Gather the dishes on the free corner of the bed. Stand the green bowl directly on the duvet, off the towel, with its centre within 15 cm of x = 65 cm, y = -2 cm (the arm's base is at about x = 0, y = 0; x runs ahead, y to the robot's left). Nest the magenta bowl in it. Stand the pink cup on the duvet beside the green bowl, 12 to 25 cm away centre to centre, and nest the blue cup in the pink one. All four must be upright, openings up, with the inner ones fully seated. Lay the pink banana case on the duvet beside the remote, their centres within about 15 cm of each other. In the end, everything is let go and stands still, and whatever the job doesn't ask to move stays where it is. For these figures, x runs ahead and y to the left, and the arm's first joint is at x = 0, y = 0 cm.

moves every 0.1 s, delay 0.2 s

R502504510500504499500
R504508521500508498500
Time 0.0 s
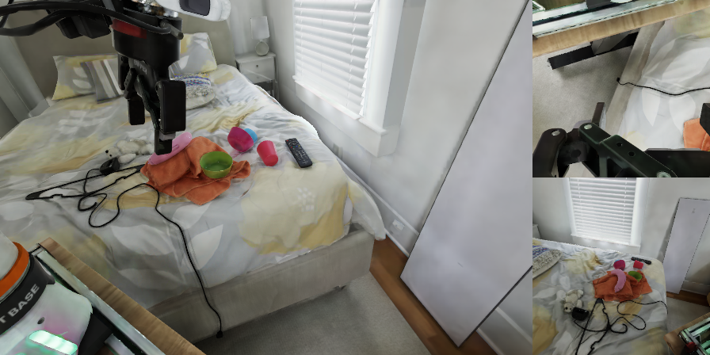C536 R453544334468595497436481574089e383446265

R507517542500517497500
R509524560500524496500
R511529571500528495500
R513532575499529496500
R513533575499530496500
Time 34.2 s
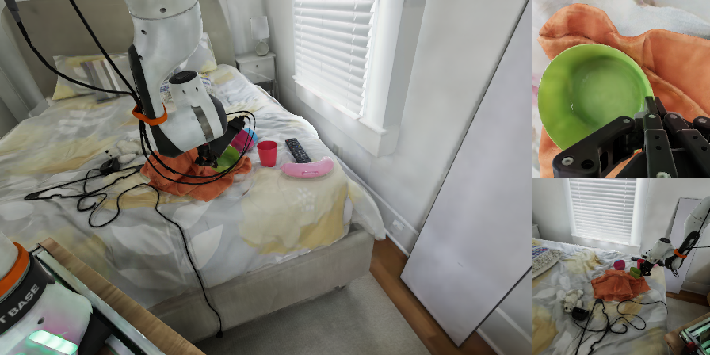C536 R445620438498594533451528417002e448477347

R559490438491517494498
R554498445493514495498
R550503452494511496498
R540509462495508498498
R532513471496505499498
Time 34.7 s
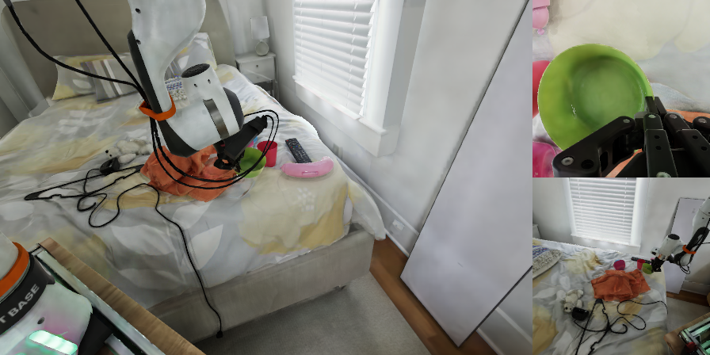C536 R468618423511596526438527426002e447470342

R522517479497502500498
R516519486
R510517491e503511509
R506514494e499509509
R503508495
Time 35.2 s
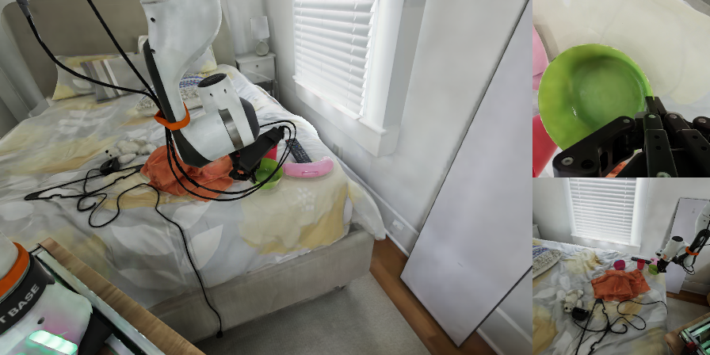C536 R479624416513597522434525429002e450473342

R501505496
R501504495
R500504494
R500504494
R500504494
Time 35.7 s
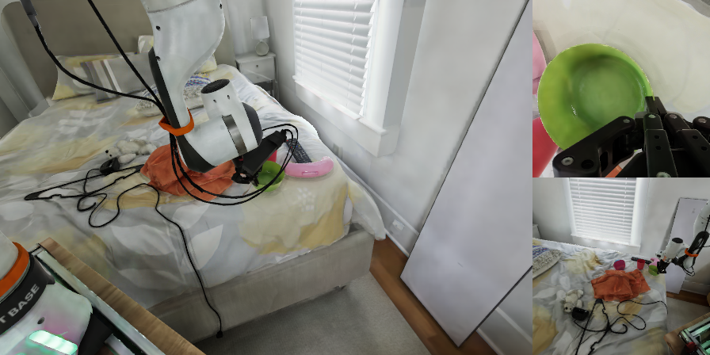C536 R480626416514596523436526428002e450475344

R500504493
R500504493
R499504493
R499504493
R498504493
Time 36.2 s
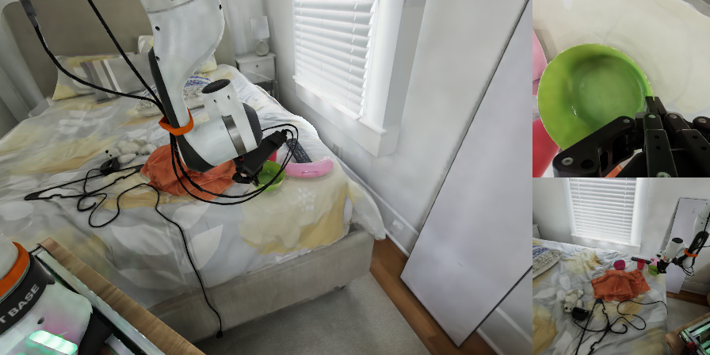C536 R480626416514596523435526429002e450475344

R498504493
R498504493
R498504493
R498504493
R498503493499501500525
R498503493499501500525
R498502493499501501522
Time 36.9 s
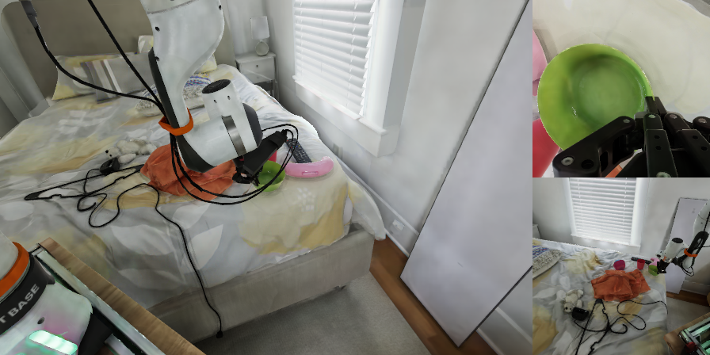C536 R480626416514596523435526428003e450475344

R498497498500501501514
R498485499501501500505
R497477499
R494464502
R491452505
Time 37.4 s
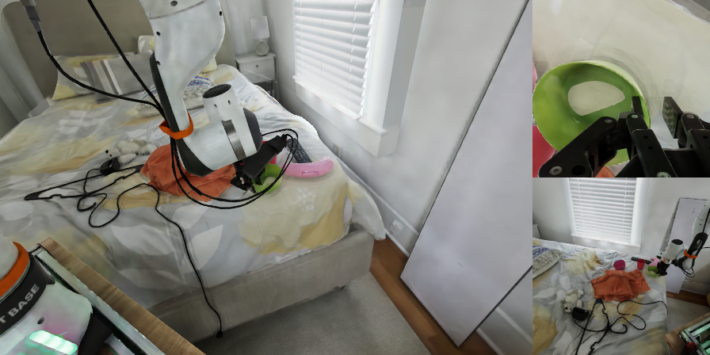C536 R480629414513597522435525429027e450476345

R488448516499498499500
R486448525497498498500
R483456539497497497510
R480464549496497497510
R481474559496496497519
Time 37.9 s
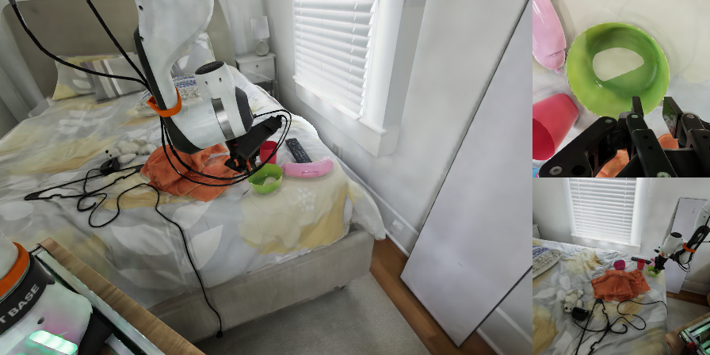C536 R476615423513596525435527429028e448470340

R483481567497496497512
R484487572497497497522
R484492576497497497513
R485495578497497498523
R485495580498497498516
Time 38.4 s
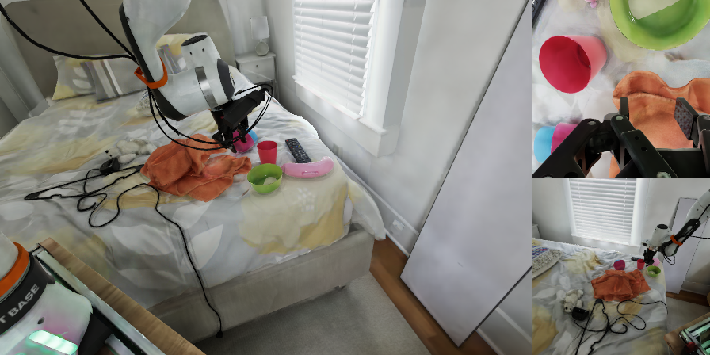C536 R466606445514596524438527426052e444470344

R486496580498497498522
R487496580498497498517
R489501576498497498514
R490505572498498498506
R494509560498499498507
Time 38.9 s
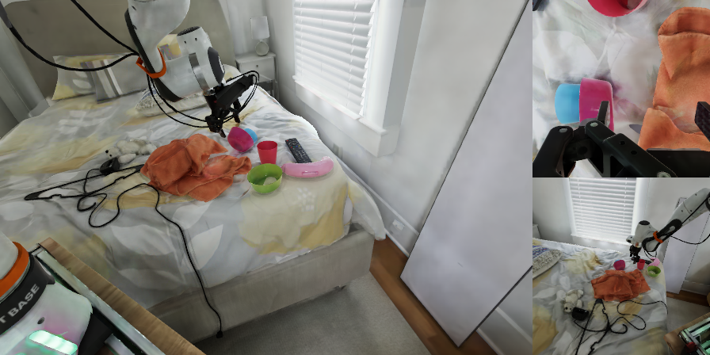C536 R457603471515596523442527423082e440482356

R497512551
R502510537
R505507528
R508502518
R508497512
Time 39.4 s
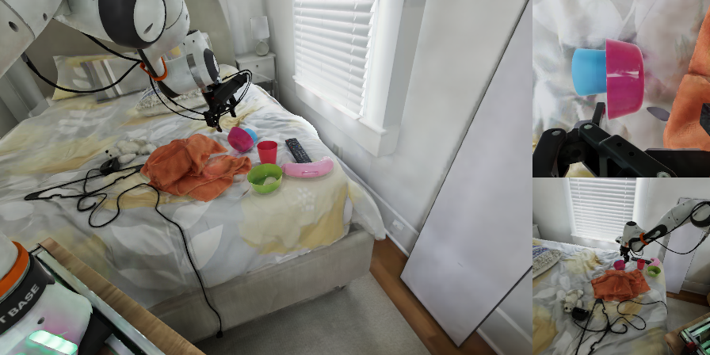C536 R452607489515596523444527422089e435497366

R507494508
R506492505
R505492504
R504493503
R502496502
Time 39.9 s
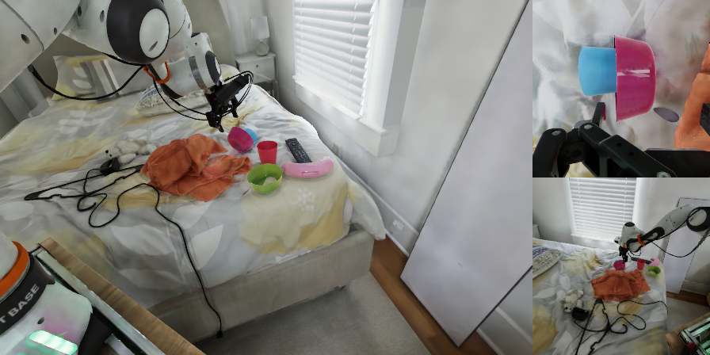C536 R453609492516596522444527422089e434502367

hold
hold
R500502499
hold
hold
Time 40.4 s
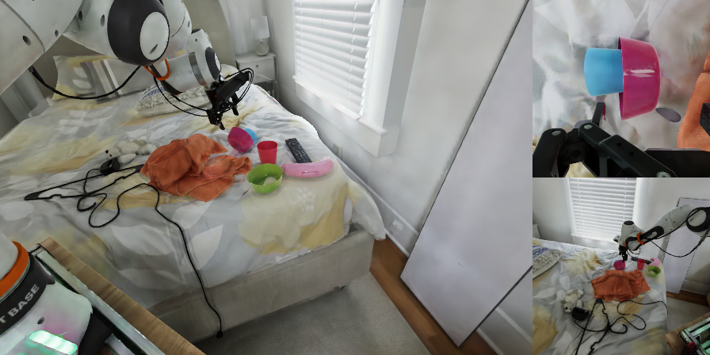C536 R454607493516596521444527422089e434502368

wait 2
R501504501
R501509503
R502520505
R504530508
R505537511
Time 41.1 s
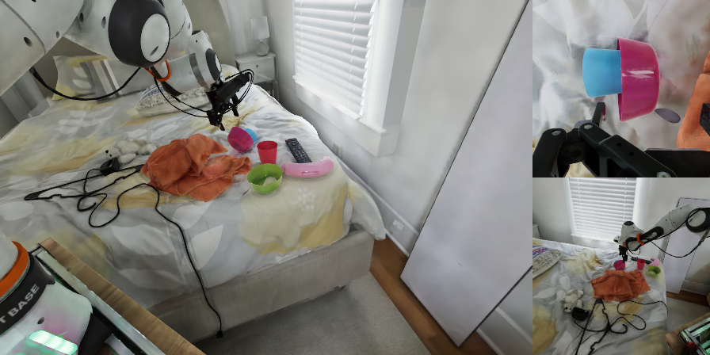C536 R454608493516596521444526422089e434504368

R507540513
R508537513
R508533513
R507523511
R506515510
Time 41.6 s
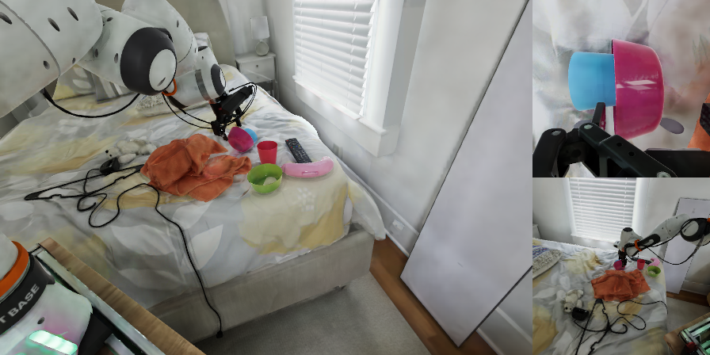C536 R455621494515597521444525421089e433515370

R505507508
R504502506
R502499503
R501498501
R499497497500499499493
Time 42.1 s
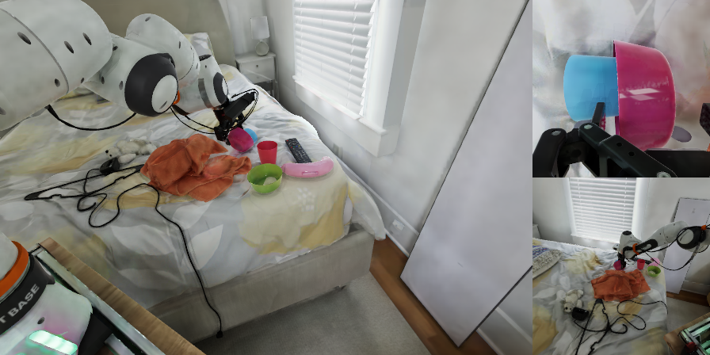C536 R456626497515597521444526422089e431524371

R497495494500499499493
R494493490500499499478
R492490486501500499485
R491489482501500499469
R492490478501501498479
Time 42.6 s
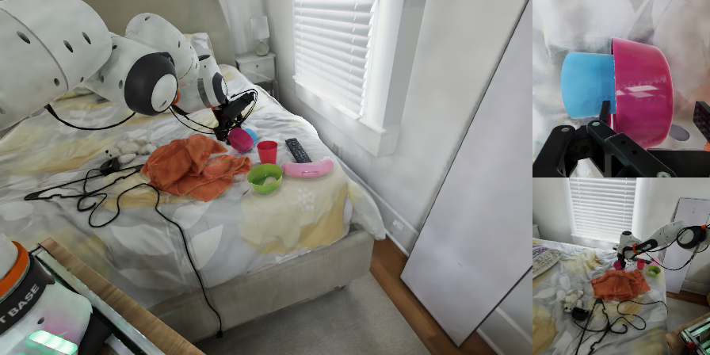C536 R454626496515597521444526421075e431523371

R493494475500501498465
R494498474500501498471
R496504476500501498468
R498508479501501498477
R500511483501501498481
